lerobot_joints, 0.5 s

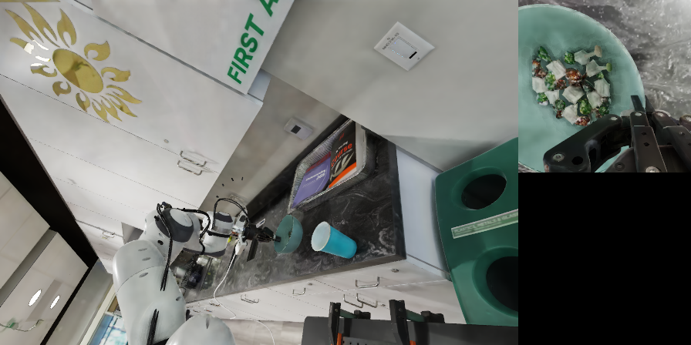R joints 35 52 15 -80 -25 122 56, 501 486 292, 3 -19 -98, -6 98 -19, 3. Camera 67 -538 737, 57 80 -21, 24 -40 -88
{"j1.pos": 35.4, "j2.pos": 51.7, "j3.pos": 15.3, "j4.pos": -80.0, "j5.pos": -25.3, "j6.pos": 121.9, "j7.pos": 55.6, "grip.pos": 4}

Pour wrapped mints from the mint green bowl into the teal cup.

{"j1.pos": 19.2, "j2.pos": 19.4, "j3.pos": 23.1, "j4.pos": -123.8, "j5.pos": -14.9, "j6.pos": 139.6, "j7.pos": 47.6, "grip.pos": 0}
